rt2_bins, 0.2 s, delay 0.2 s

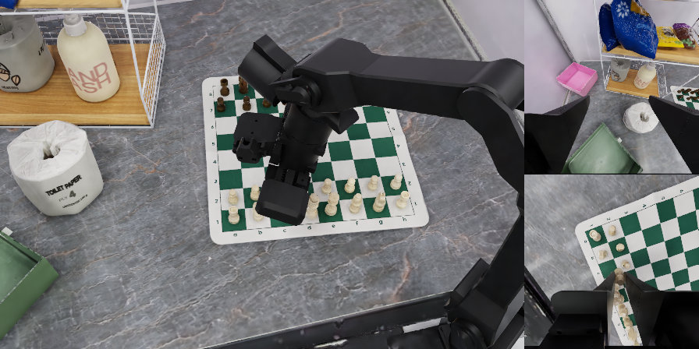R 263 -116 68, 8 17 -98, 90 -44 -1, 11. L 354 306 293, 77 0 -64, 0 -100 0, 86. Camera -125 3 712, 53 -12 -84, -21 -98 1

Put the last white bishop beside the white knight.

0 122 129 121 128 128 128 255 128 128 128 128 128 128 0
